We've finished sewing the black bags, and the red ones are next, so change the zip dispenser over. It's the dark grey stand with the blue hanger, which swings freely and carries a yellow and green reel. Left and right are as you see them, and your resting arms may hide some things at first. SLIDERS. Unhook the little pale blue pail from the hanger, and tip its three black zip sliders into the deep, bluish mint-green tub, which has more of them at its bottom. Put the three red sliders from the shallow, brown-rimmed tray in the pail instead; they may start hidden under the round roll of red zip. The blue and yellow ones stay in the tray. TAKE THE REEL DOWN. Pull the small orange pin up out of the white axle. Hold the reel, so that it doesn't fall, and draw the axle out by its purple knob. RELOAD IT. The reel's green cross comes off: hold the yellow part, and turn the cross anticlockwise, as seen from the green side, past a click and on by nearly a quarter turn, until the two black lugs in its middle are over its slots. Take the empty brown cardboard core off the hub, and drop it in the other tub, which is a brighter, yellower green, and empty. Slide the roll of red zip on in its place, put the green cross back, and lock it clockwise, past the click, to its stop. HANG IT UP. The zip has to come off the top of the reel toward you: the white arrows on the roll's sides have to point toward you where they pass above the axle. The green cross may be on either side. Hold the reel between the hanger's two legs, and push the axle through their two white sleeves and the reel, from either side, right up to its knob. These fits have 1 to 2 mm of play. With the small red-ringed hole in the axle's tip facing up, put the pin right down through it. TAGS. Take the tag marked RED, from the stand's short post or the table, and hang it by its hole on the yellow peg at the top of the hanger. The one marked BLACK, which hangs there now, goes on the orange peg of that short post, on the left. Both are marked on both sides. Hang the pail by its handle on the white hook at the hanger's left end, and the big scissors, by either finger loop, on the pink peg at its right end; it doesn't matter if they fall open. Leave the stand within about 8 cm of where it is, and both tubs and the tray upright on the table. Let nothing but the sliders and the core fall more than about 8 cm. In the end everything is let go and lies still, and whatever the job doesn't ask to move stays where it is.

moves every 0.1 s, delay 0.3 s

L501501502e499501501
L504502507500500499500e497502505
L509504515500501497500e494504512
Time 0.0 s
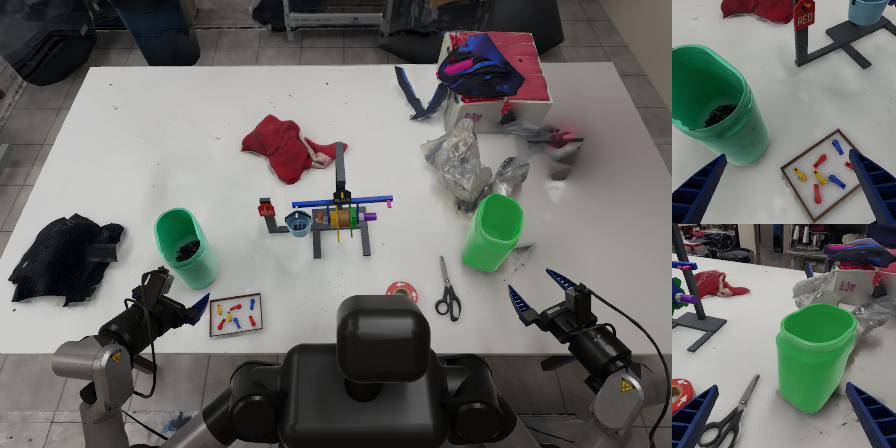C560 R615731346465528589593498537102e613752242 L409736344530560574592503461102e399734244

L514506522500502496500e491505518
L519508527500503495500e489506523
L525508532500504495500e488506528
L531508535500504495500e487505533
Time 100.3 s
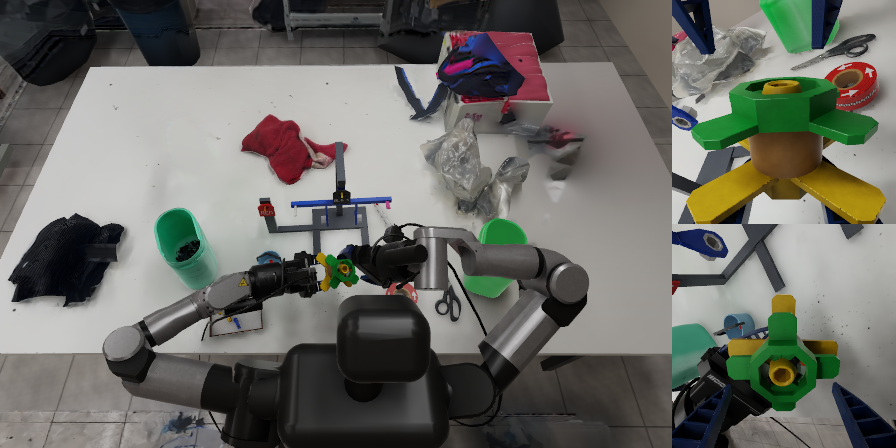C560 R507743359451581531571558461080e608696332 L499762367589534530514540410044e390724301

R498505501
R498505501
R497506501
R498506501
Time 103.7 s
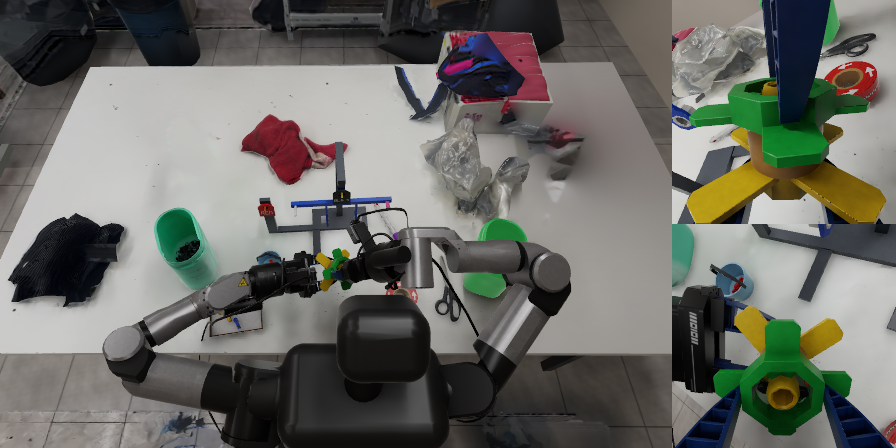C560 R504749361451582531581529551061e603699338 L499762367589534530515540410044e390724301

R498499500506491497490
R498499500502498499490
R498499500
R498499500
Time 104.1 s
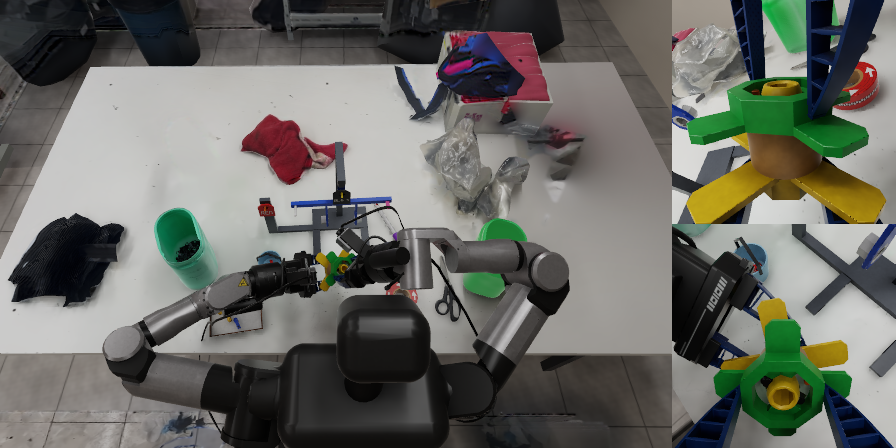C560 R504749361451582531562508578061e602699338 L499762367589534530515540410044e390724301

hold
hold
hold
hold
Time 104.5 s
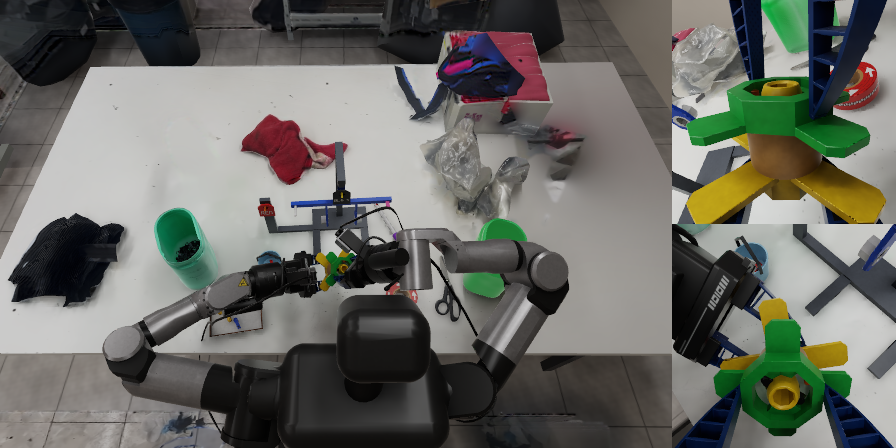C560 R504749361452582531562507578061e602699338 L499762367589534530515540410044e390724301

hold
R499499500500500499490
R500497500
R501495499
R504490497
R507486496
R512476493
R516469490
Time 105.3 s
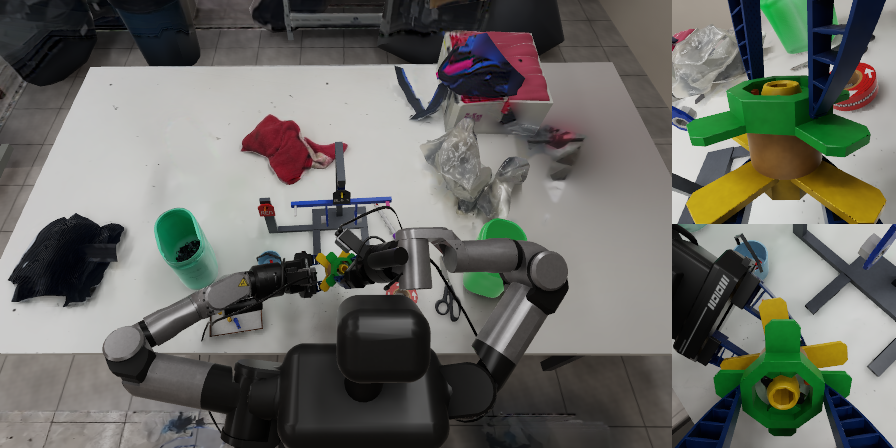C560 R504748361453583530562507578061e602698338 L499762367589534529514540410044e390724301

R510477495
R503491500
hold
hold
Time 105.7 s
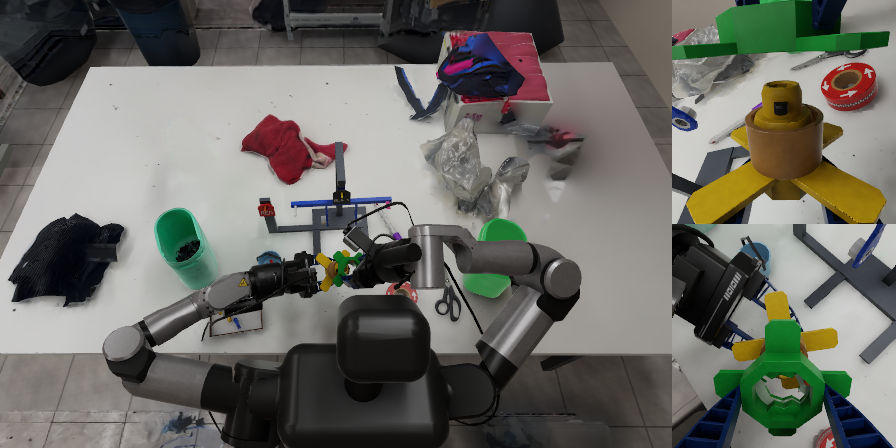C560 R509740358452582530562507578061e605695334 L499762367589534529514540410044e390724301

R526507515496506497490e511504493
R586528539488518489490e532513477
R638547543479528484490e545518462
R594534522484520491490e529511473
R560522504489512495490e517505481
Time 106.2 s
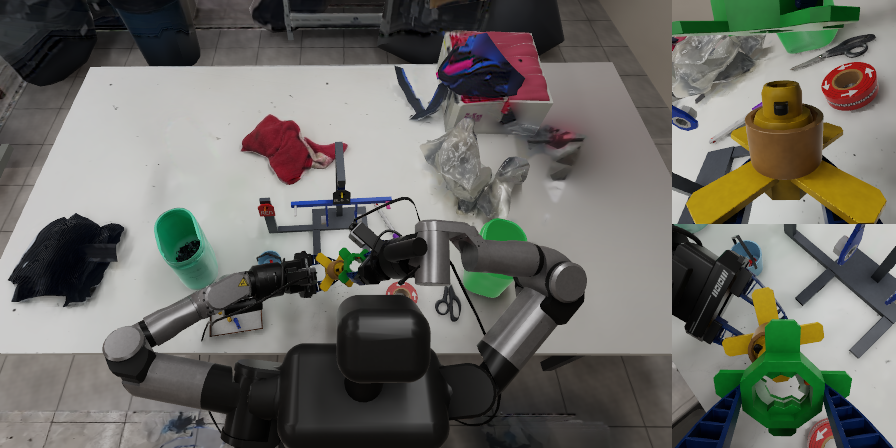C560 R518741362457585530566507575061e608695331 L499762367589534529514540410044e390724301

R529511499494504497490e507502491
R516506500497504499490
hold
hold
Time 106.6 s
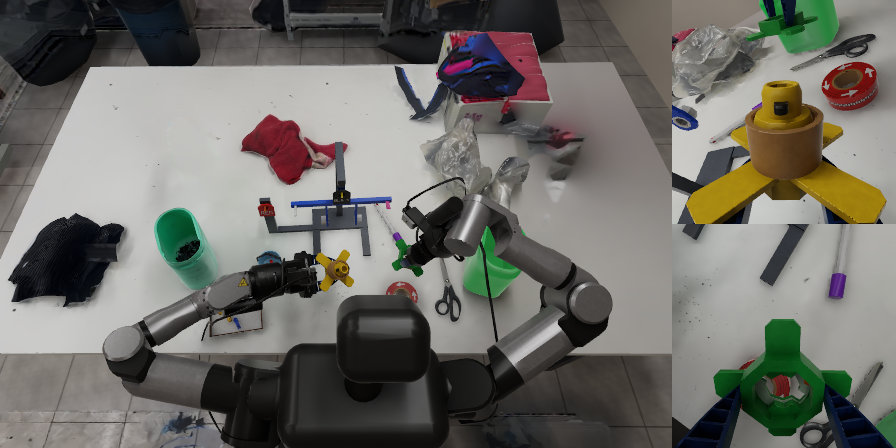C560 R552753371476595521582509556061e619699322 L499762367589534529514540410044e390724301

hold
hold
R501508505497502499490e496504508
R504527517492509497490e487513523
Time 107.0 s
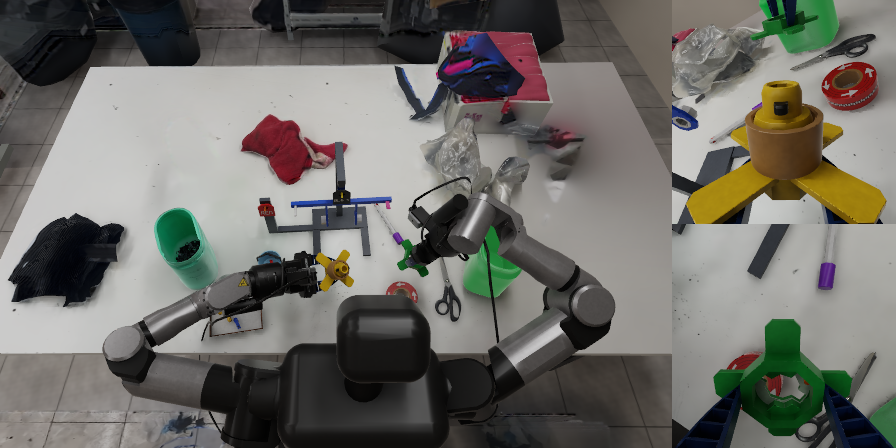C560 R554754371476595520583509554061e620700322 L499762367589534529514540410044e390724301

R508552526486516493490e477524538
R510569524482519489490e469532544
R510569515484517488490e468533538
R507549506489511491490e477524524
R503522501495504496490e489511510
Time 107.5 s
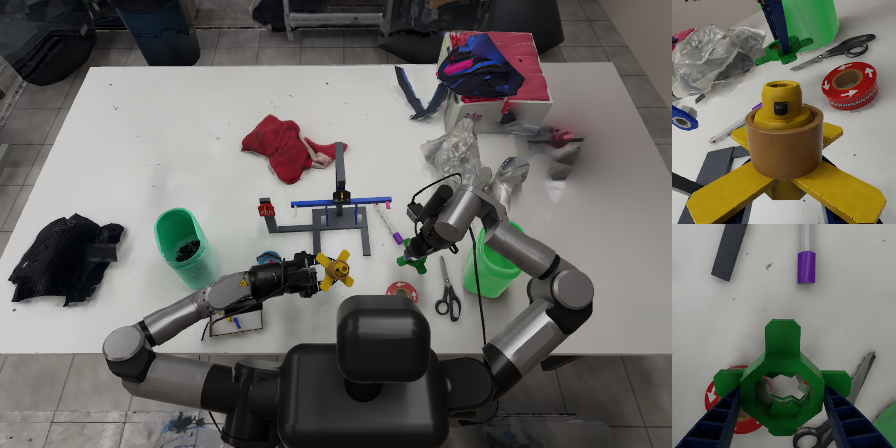C560 R556767379486598511592509539061e614705330 L499762367589534529514540410044e390724301

R501504501
hold
hold
hold
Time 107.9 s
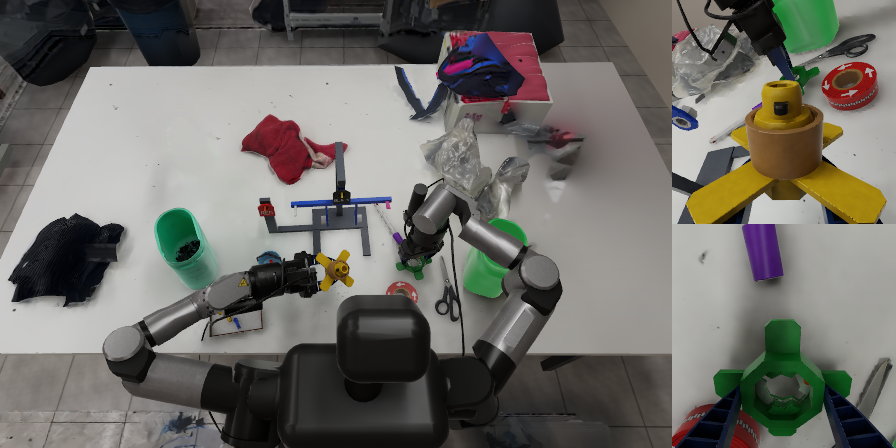C560 R559783381497600500596503526061e606714339 L499762367589534529514540410044e390724301

R501505501
R500511500501500499490
R499515499
R499515498
R500509499500500500518
R500504498500500500518e500496499
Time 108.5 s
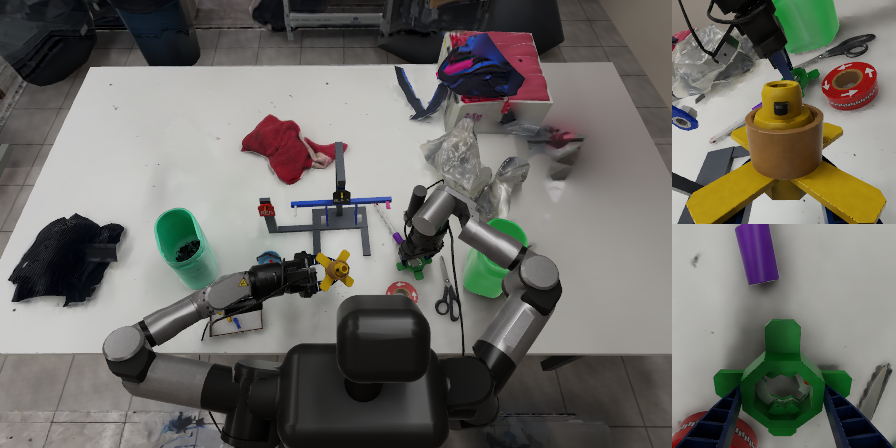C560 R559786382498600501597502526061e606714339 L499762367589534530514540410044e390724301

R499501499500500500514e500495500
hold
hold
hold
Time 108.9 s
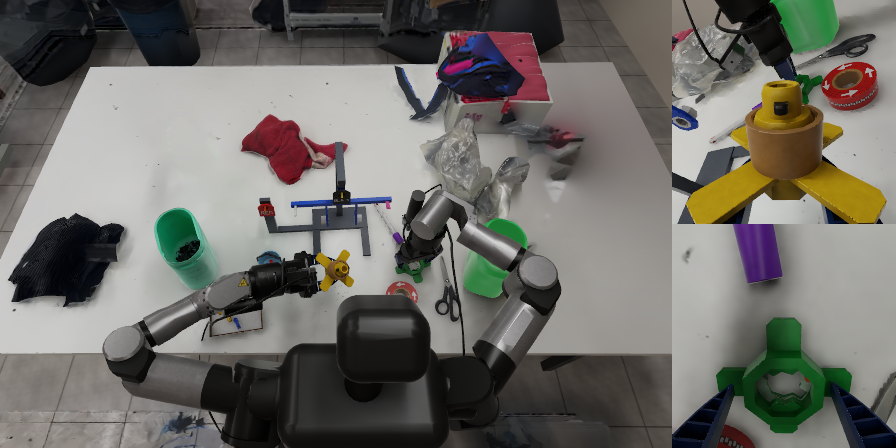C560 R559789381497600501596502526078e607715339 L499762367589534530514540410044e390724301

hold
R500494500
R500488500
R500477501
R500469502
R500472503
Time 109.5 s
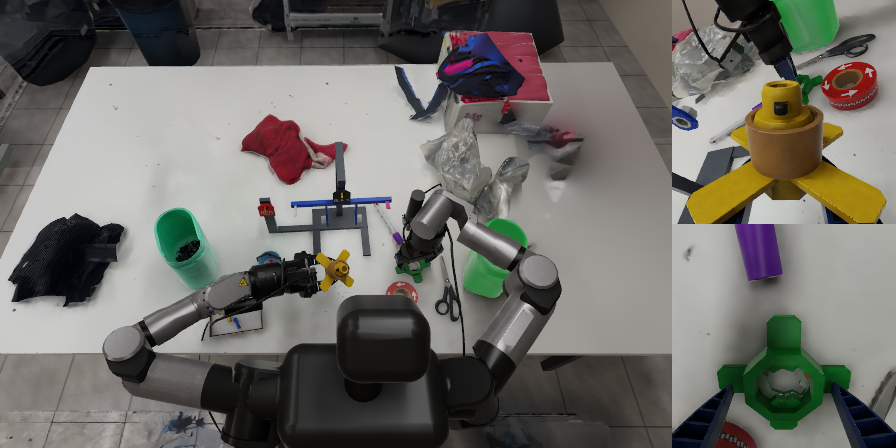C560 R559787381498600500596502526078e606714339 L499762367589534530514540410044e390724301

R500480502
R500490501e499488498
R500496501e500490498
R503499501
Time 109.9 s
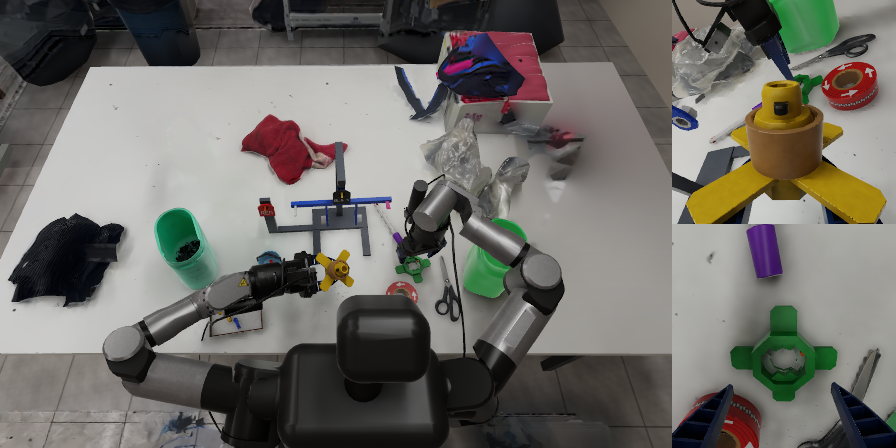C560 R559778381498600500596502526078e606710339 L499762367589534530514540410044e390724301

hold
hold
hold
hold
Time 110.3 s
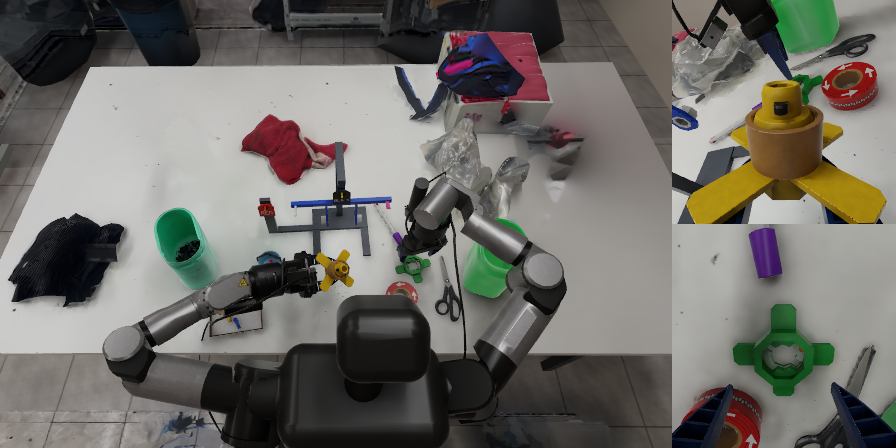C560 R559776381498600501597502526078e606707338 L499762367589534530514540410044e390724301

R499500500e500500500
R497499500501502500500e500500500
R495498500502504500500e500499500
R492497501502505501500e500499500
R490495502502506502500e499499500
R488494501503508502500e500499500
R485493500503509503500e500499500
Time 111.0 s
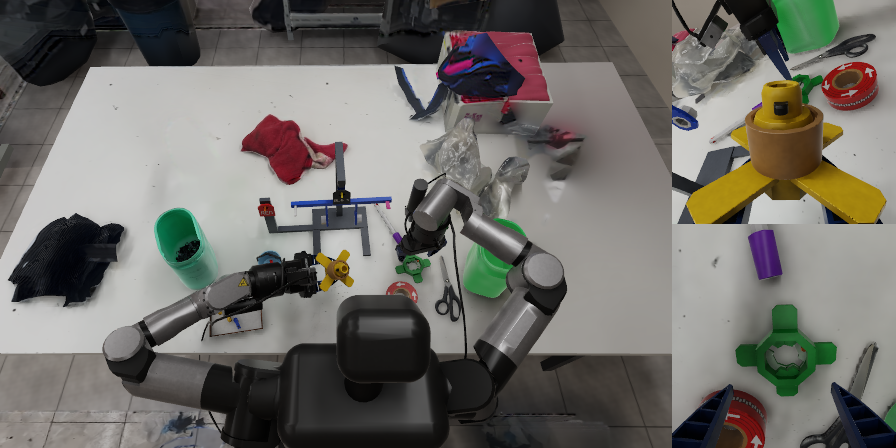C560 R558776381498600502598502522078e606707338 L499762367589534530514540410044e390724301

R483492500503510503500e500499500
R482491500504512504500e499498500
R480490499504512505500e500498500
R480489499504513505500e500498500
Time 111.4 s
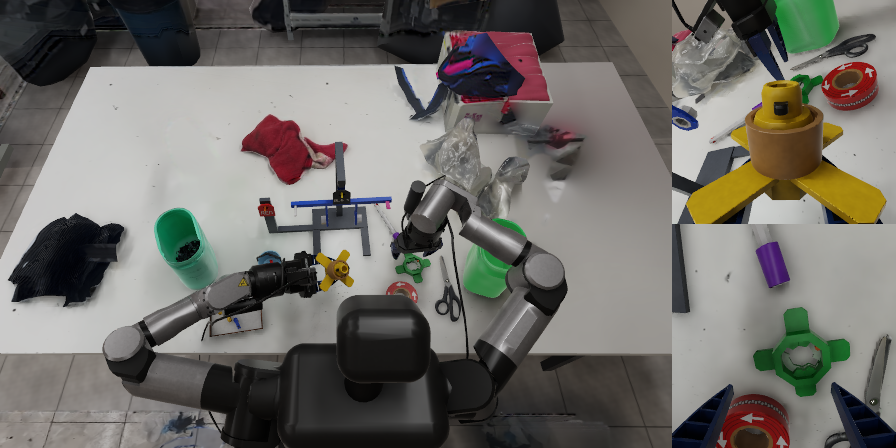C560 R553774381495600506600505509078e606706338 L499762367589534530514540410044e390724301

R479488499504514505500e499498500
R478488497503514506500e499498500
R476487496503515507500e499498500
R476487495503516508500e499498500
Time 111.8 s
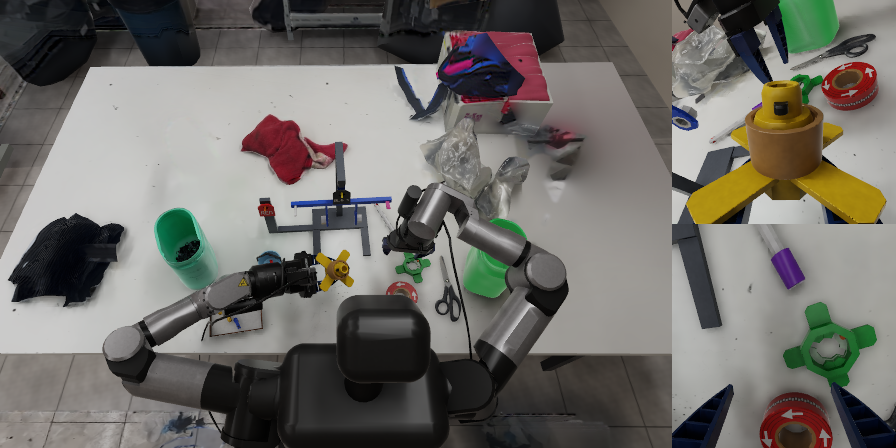C560 R545770381490599512599511489078e606706338 L499762367589534530514540410044e390724301

R476486495503515508500e499498500
R477486494502515509500e499498500
R476485493501516509500e499498500
R477485491501516509500e499498500
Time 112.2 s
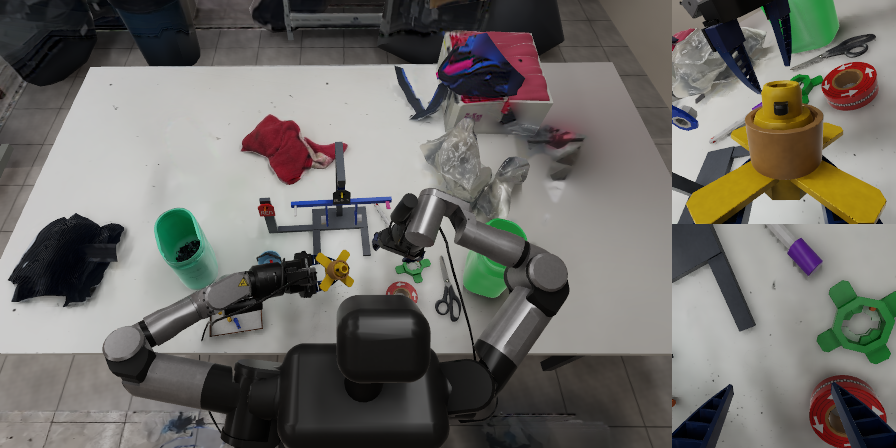C560 R536765379484597518591522466078e605705338 L499762367589534530514540410044e390724301

R476485490501515510500e499498500
R477485489500515510500e500498500
R479485490499515510500e499498500
R479485489499513510500e499498500
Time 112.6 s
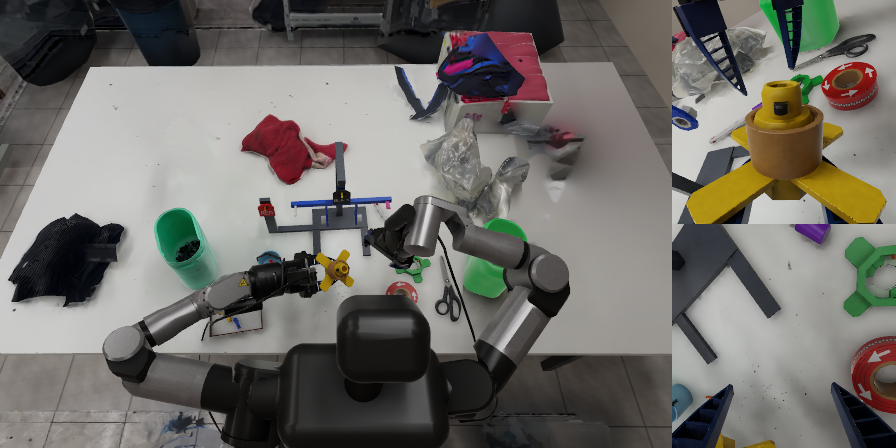C560 R527760375476594524576533445078e605704338 L499762367589534530514540410044e390724301

R480486488499513510500e500498499
R482487487498513510500e500498499
R483487487498511510500e500499499
R484488488498510510500e500499500
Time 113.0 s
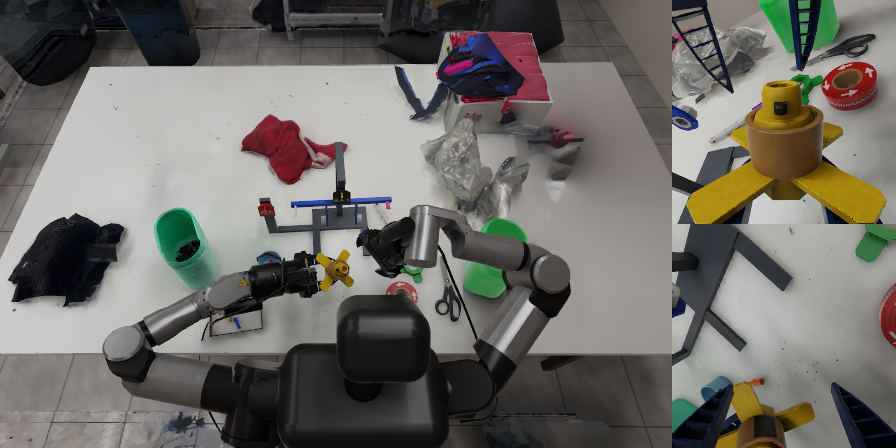C560 R519754371468591528556541428078e605703338 L499762367589534530514540410044e390724301

R486489489497510509500e500499500
R488491489497510508500e499498500
R488491489497508507500e499498500
R489491489498507507500e499499500
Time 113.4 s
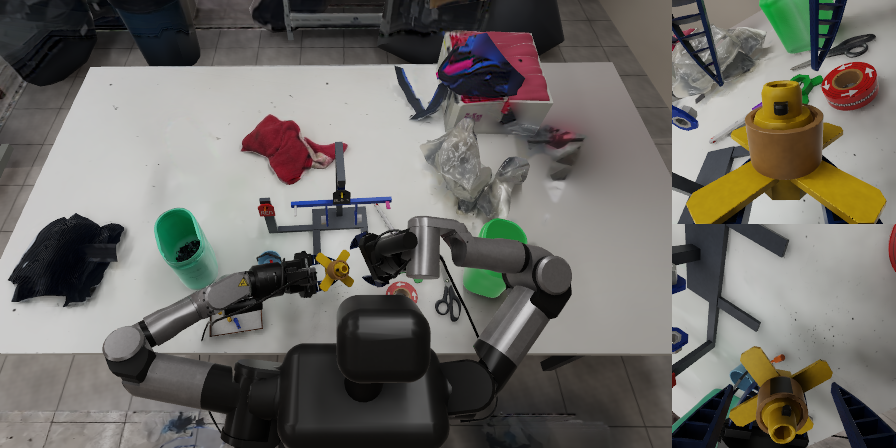C560 R512749366461587530536544418078e605703337 L499762367589534530514540410044e390724301

R491492490498506506500e500499500
R493494492498504505500e500500500
R494496494498504504500e500500500
R496497495499503503500e500500500
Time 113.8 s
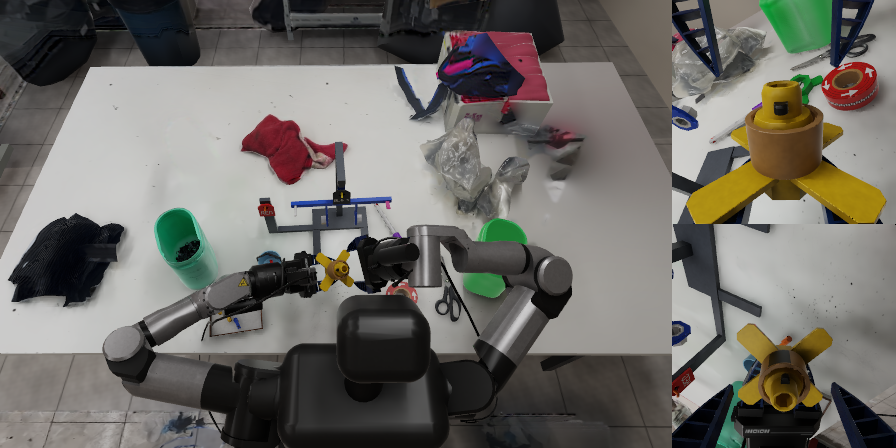C560 R508746362456584531521543412078e605702337 L499762367589534530514540410044e390724301

R497498497e500500500
R498498499e500500500
hold
hold
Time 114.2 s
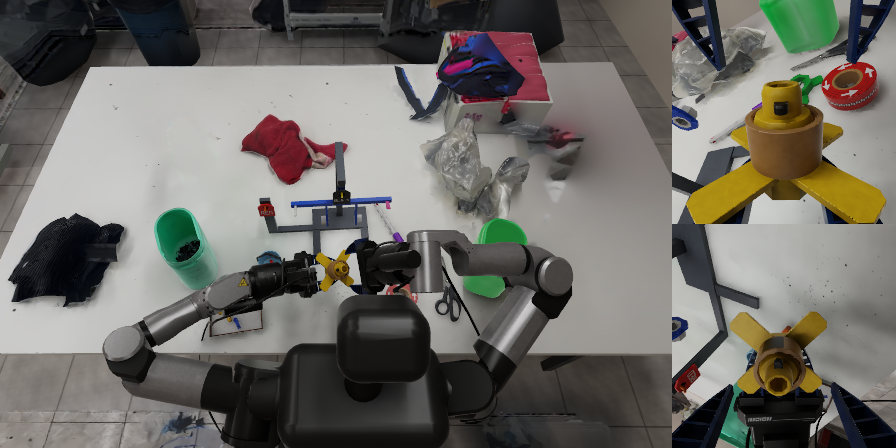C560 R506745359454583531514542410078e605702337 L499762367589534530514540410044e390724301

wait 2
R497504502
R494509504
R495510502
R496511502
R494512504
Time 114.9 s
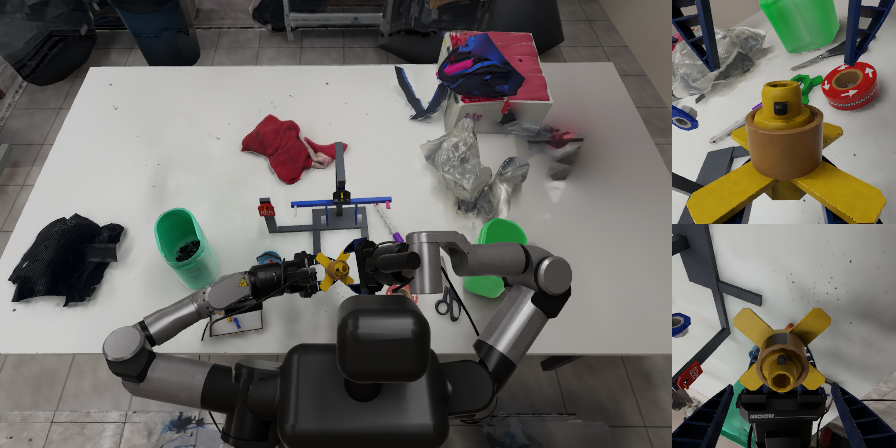C560 R505745360453582532514543411078e604702338 L499762367589534530514540410044e390724301

R493515505
R493514505498501499500
R494514505
R494514505
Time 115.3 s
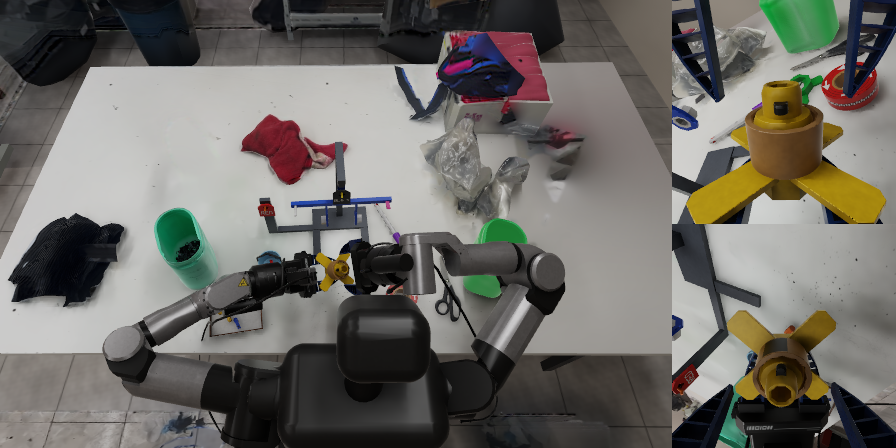C560 R502748361453582532514543411078e602704340 L499762367589534530514540410044e390724301

R494514505
R496510503
R499506501499501499462
R500503501500501500462
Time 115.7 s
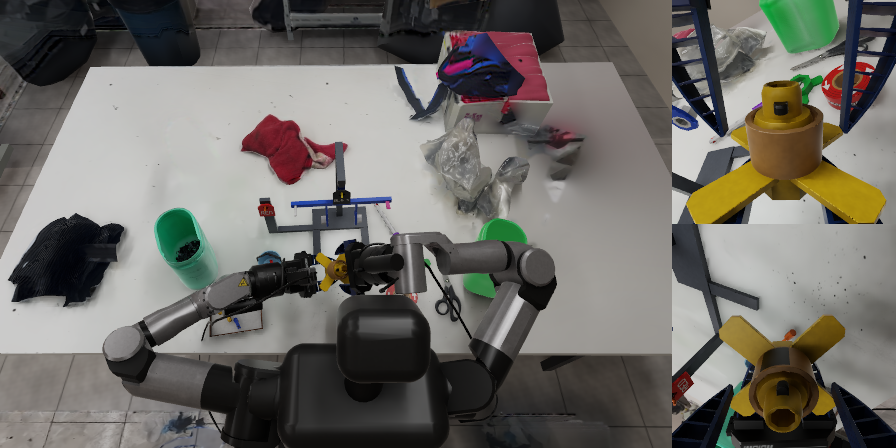C560 R499753363454583532514542410078e599706342 L499762367589534530514540410044e390724301

R501501501500500500475
R501501500500500500490
R501501500499500500490
R501501500500500500490
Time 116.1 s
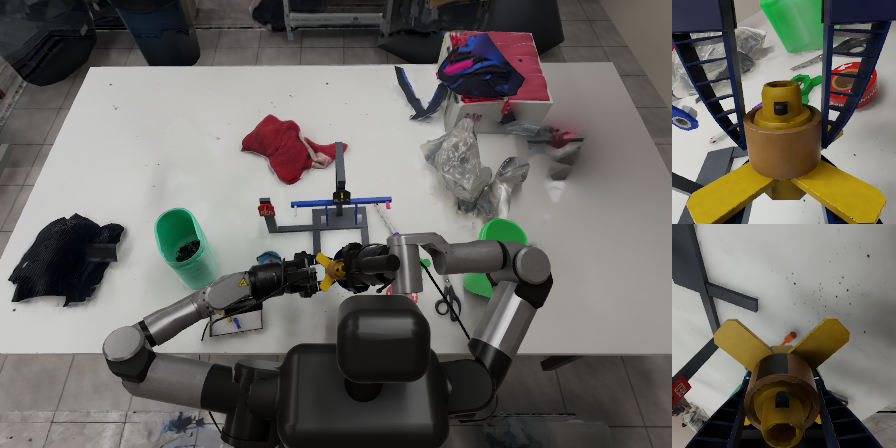C560 R498755364454583532514542410051e598707343 L499762367589534530514540410044e390724301

R504496499
R506492497
R509484494
R512479492
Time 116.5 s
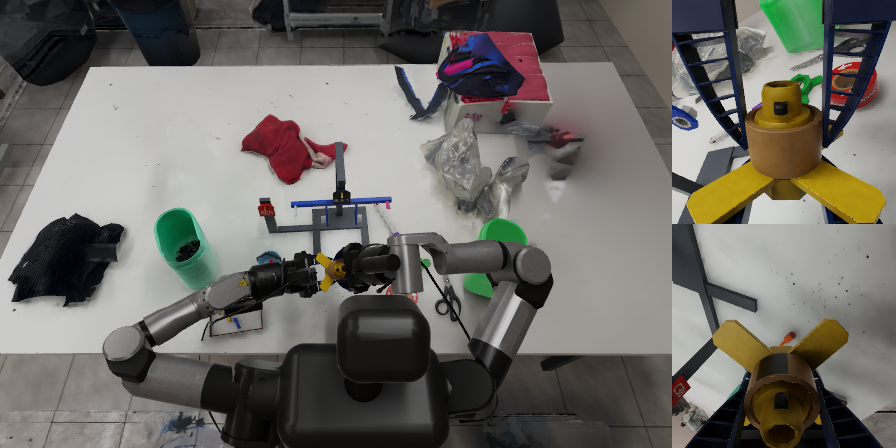C560 R499755364454583532514542410051e598707343 L499762367589534529514540410044e390724301

R515473491
R517470489
R514472492
R510477494
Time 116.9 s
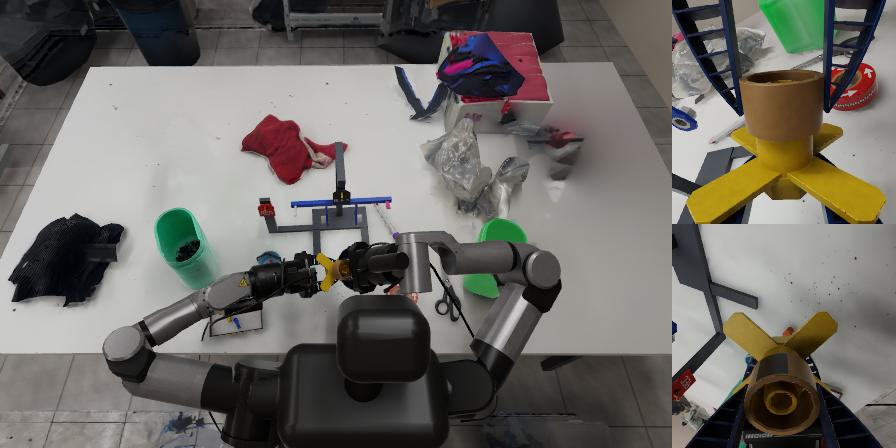C560 R503749361454583531514541410051e601704340 L499762367589534529514540410044e390724301

R505487497
R502495500
hold
hold
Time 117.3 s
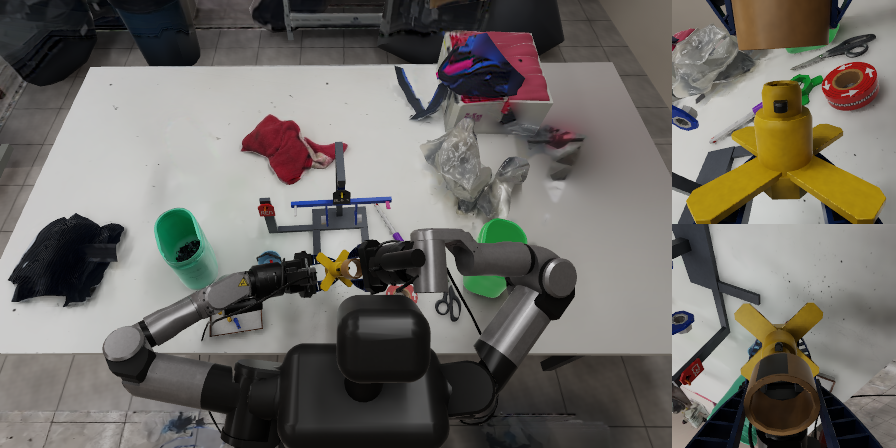C560 R508739358454583531514542410051e605699336 L499762367589534530514540410044e390724301

R504499504501501498490e501497498
R517499514503502495490e506492492
R535499527506504491490e514487482
R555497539509507488490e521483471
R573492544510510487490e526482462
